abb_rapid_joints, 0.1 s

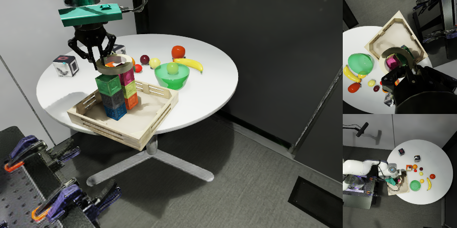R joints -7 1 19 -141 -1 143 -51, 465 100 203, -1 0 -100, -91 41 1, 20. Camera 190 -440 483, 57 50 -65, 65 -76 -1
MoveAbsJ [-6.8,1.5,18.8,-141.4,-1.4,142.8,-51.3], vmax, fine, tool0;
g_MoveTo 20.2;

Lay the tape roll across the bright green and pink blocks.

MoveAbsJ [-6.4,1.9,19.2,-142.4,-1.2,144.7,-49.7], vmax, fine, tool0;
g_MoveTo 0.2;
